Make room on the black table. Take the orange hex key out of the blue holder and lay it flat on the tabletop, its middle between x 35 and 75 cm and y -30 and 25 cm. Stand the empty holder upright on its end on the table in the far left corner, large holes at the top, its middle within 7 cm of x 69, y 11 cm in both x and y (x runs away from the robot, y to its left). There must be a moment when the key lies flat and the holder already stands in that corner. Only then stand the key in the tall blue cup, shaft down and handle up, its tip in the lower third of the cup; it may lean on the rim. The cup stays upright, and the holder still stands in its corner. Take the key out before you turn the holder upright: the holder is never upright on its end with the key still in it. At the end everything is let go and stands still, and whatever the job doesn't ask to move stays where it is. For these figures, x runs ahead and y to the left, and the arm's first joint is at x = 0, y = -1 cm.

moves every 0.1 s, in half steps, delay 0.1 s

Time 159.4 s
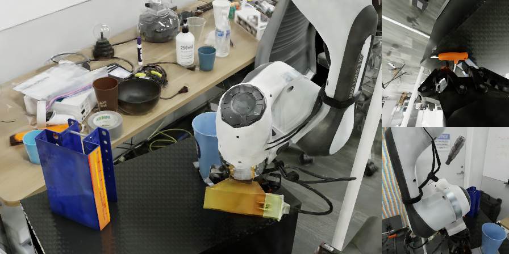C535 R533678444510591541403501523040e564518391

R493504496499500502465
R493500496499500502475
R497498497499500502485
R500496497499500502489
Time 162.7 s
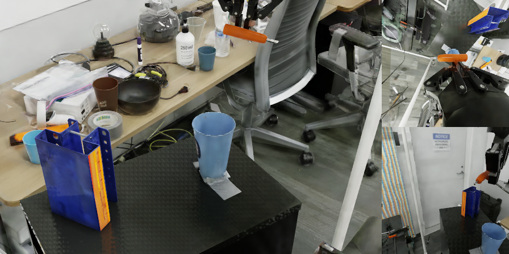C535 R526593455489599494407492535011e589500355

R459548515438498518490
R460554516438498518490
R462558517439498519490
R467540511454496514490
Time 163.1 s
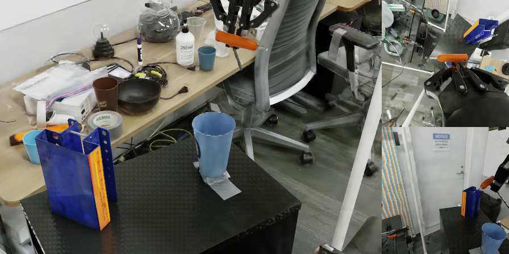C535 R523600457480593468409494541011e579504370

R467536511457496513490
R465526504459496515490
R466520500460496516490
R469518502457498516490
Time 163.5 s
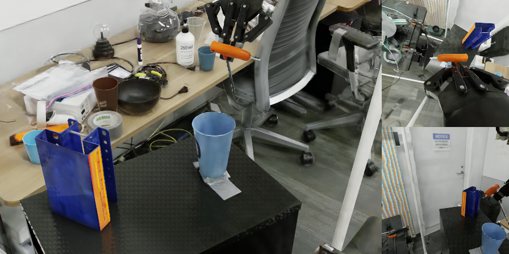C535 R521607460474584452410497544011e572511384

R471514504459498517490
R471508504460496516490
R473504501467496514490
R469490502462496517490
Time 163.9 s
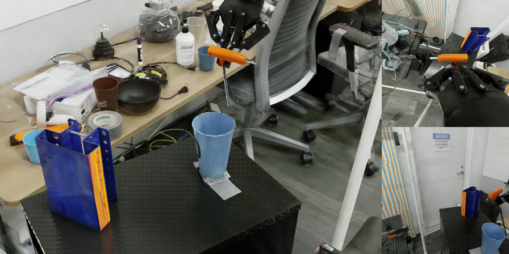C535 R520610462468575442412498547011e569517393

R466476503453498521490
R470474501460496519490
R477482502471496512490
R478486495481496507490
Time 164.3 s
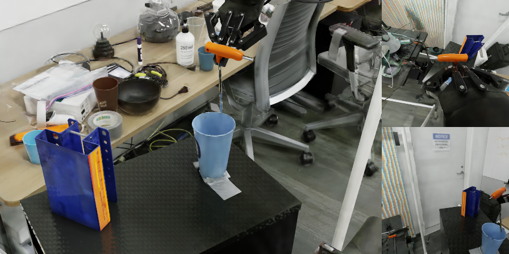C535 R518610463462562432412499548011e568525402

R475482489486494504490
R476478485487494502490
R479478485489496504490
R485484487490498502490
